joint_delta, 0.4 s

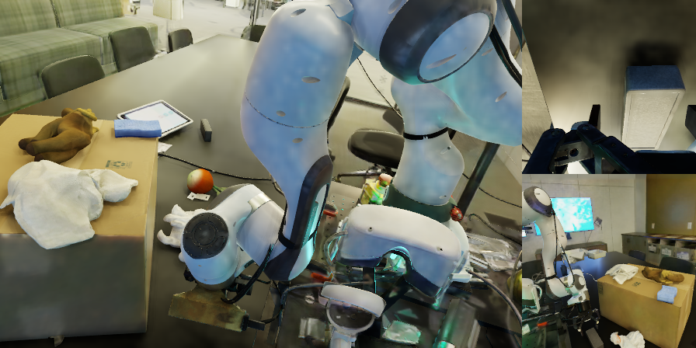R joints 60 51 -23 -135 -22 164 148, 342 126 38, 4 -49 -87, 99 11 -2, 78. Camera 193 678 690, 16 -85 -51, -95 -28 16

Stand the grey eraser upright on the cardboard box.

R511545496531523512490499
